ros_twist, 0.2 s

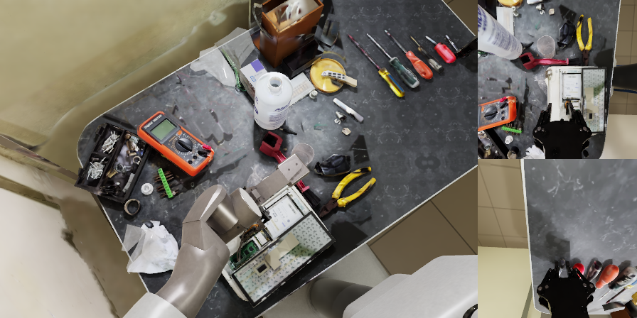R 423 -640 12, 16 3 -99, -14 99 0, 19. L 349 101 121, 3 -30 -95, -100 -9 0, 43. Camera 261 194 985, 23 -13 -97, -53 -85 -1

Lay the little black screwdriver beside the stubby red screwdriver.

right_twist: {linear: {x: 0.004, y: -0.005, z: 0.017}, angular: {x: 0.00, y: 0.00, z: 0.00}}
right_gripper: {position: 0.018}
left_twist: {linear: {x: 0.000, y: 0.000, z: 0.000}, angular: {x: 0.00, y: 0.00, z: 0.00}}
left_gripper: {position: 0.044}
